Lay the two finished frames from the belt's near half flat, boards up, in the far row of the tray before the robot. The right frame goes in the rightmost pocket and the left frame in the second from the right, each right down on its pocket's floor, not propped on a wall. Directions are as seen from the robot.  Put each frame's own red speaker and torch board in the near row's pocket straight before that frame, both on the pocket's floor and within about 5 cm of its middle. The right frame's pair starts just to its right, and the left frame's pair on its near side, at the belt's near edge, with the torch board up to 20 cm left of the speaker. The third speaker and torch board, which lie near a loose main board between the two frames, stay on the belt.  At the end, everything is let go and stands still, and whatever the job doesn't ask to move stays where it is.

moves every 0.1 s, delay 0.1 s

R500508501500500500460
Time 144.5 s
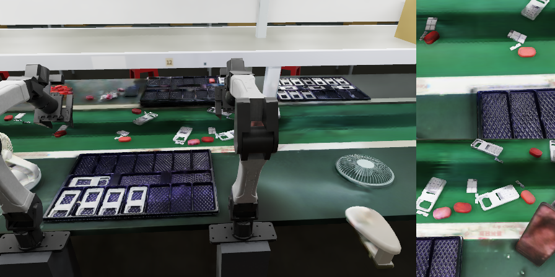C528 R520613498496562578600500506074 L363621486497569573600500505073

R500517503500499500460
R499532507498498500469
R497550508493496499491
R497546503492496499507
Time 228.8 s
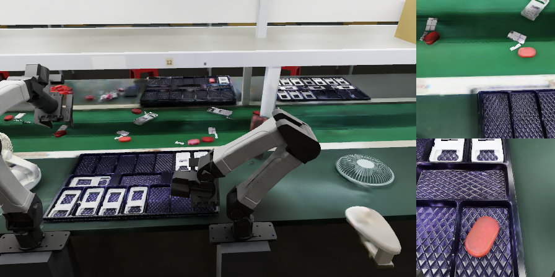C528 R496666440495562578600499507038 L363621487497568573600500505073

hold
hold
hold
hold
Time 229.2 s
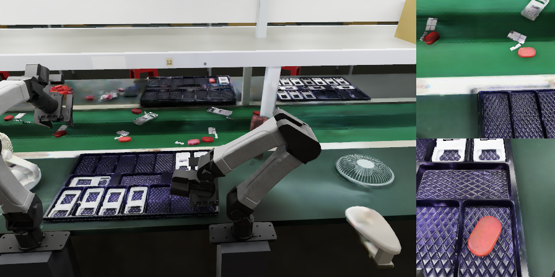C528 R495666439494563578600500507038 L363621487497568573600500505073

hold
R500499500500500500514
R500499500500500500510
R500499500500500500509
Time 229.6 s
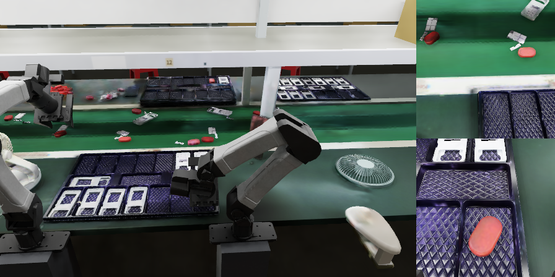C528 R495666440494563578600500508048 L363621487497568573600500505073

hold
hold
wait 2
R501492500
R501484500
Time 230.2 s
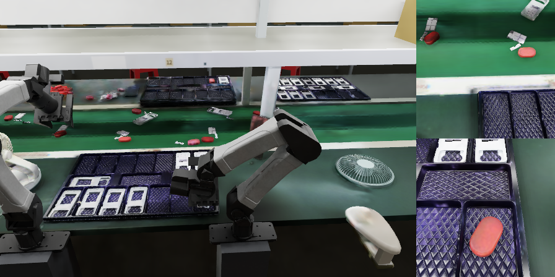C528 R495665439494563578600499508045 L363621487497568573600500505073

R499471503501501501500
R498463505
R496468519500504502500
R494476531500506501500
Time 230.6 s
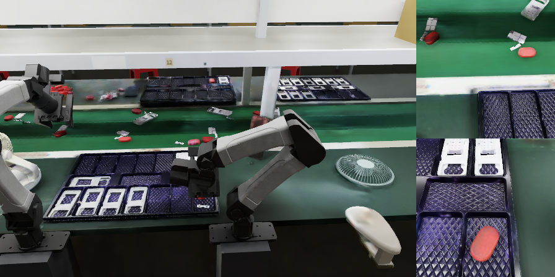C528 R494654442495562578600503504045 L363621487497568573600500505073

R499488525499503497500
R501496525498500493500
R498501530497501494500
R497500533497503495500
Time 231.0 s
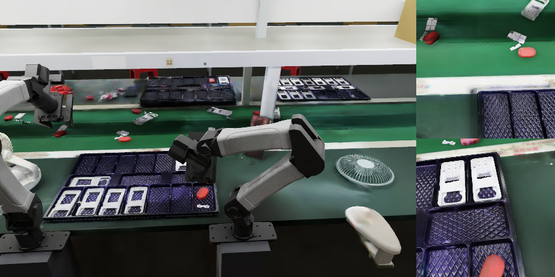C528 R492649453499561579600507495045 L363621487497568573600500505073

R498503534496502495510
R496503536497503497510
R495503538497504497500
R497504526496502497500
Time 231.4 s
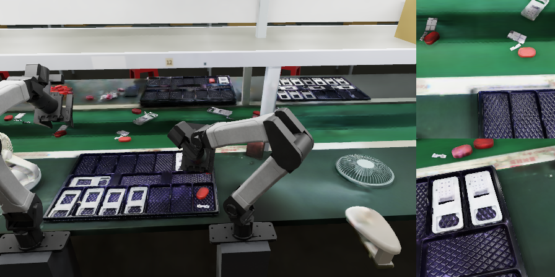C528 R490649466506562578599506488055 L363621487497568573600500505073

R496504527497502498509
R495503532497504499509
R493503540498506500500
R496503529498504500500
